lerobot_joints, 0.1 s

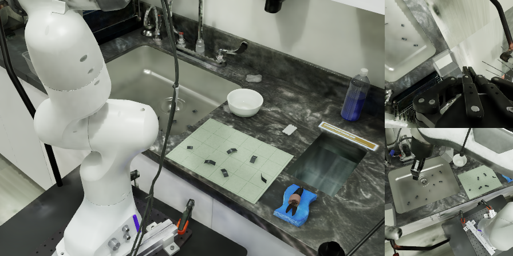R joints 29 -20 -4 -111 30 92 -31, 346 311 463, -22 47 -86, -77 45 44, 6. Camera -439 -544 830, 64 44 -63, 57 -82 1
{"j1.pos": 29.2, "j2.pos": -20.5, "j3.pos": -3.8, "j4.pos": -111.2, "j5.pos": 30.2, "j6.pos": 91.7, "j7.pos": -31.0, "grip.pos": 6}

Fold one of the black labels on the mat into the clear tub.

{"j1.pos": 29.3, "j2.pos": -20.0, "j3.pos": -3.7, "j4.pos": -110.3, "j5.pos": 31.2, "j6.pos": 91.1, "j7.pos": -31.3, "grip.pos": 0}
